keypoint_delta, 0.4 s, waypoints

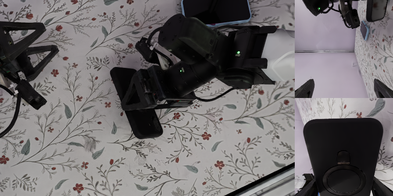R -8 675 167, -69 66 -28, 64 75 18, 75. L -181 611 269, 90 0 44, 0 100 1, 94. Camera 746, 1 97 26, 100 -1 0

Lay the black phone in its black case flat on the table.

R513475562502404487397368465 L516499505500505500500496501
